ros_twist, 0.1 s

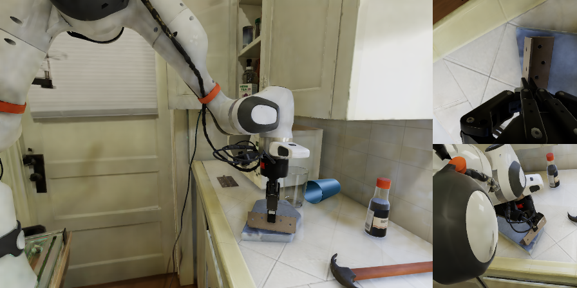R 605 -125 60, -11 -11 -99, 67 72 -16, 4. Camera 236 -530 366, 44 88 -19, 89 -45 0

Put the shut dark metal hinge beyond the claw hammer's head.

twist: {linear: {x: -0.049, y: -0.140, z: -0.011}, angular: {x: -0.15, y: 0.07, z: 0.82}}
gripper: {position: 0.000}
